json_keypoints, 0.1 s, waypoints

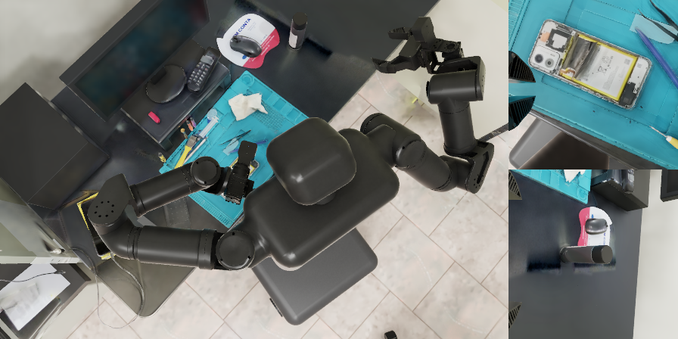R 259 -440 248, 74 32 -59, 38 -93 -2, 94. L 155 125 76, 0 -1 -100, -78 -63 0, 14. Camera -36 206 1445, 16 -12 -98, -57 -82 0
{"right": {"points": [169.9, -478.2, 318.7, 237.3, -387.3, 248.9, 280.6, -493.2, 246.6]}, "left": {"points": [155.1, 125.8, 196.4, 142.2, 114.3, 76.5, 168.4, 135.5, 76.4]}}

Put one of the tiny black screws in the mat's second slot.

{"left": {"points": [156.1, 115.8, 194.4, 145.7, 103.6, 74.3, 167.9, 128.2, 74.5]}}
